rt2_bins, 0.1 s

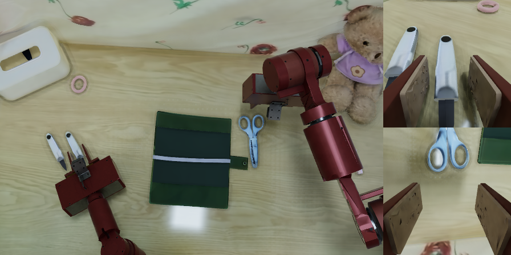R 552 -100 99, -3 17 -98, -8 98 17, 42. L 395 329 22, 72 51 -47, 58 -82 0, 30. Camera 281 37 1106, 19 2 -98, 11 -99 0

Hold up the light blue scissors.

0 119 129 126 123 128 130 111 128 128 128 128 128 128 158
